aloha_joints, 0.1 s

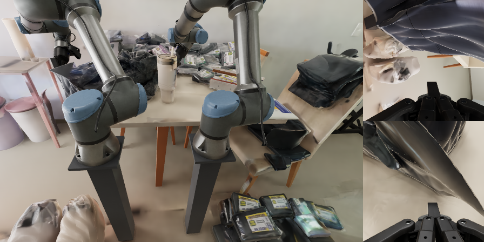R joints -79 -121 -91 -59 124 -94, 632 -88 104, -12 54 -83, 97 23 1, 0. L joints -54 -137 -61 -124 113 118, 469 521 115, -81 -10 -58, -58 14 80, 0. Camera -474 -13 497, 80 -13 -59, -12 -99 6
[-0.948, -2.394, -1.059, -2.157, 1.973, 2.064, 0.00, -1.387, -2.116, -1.591, -1.037, 2.160, -1.649, 0.00]

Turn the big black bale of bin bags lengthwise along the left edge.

[-0.953, -2.388, -1.068, -2.152, 1.967, 2.061, 0.00, -1.378, -2.114, -1.599, -1.025, 2.160, -1.639, 0.00]
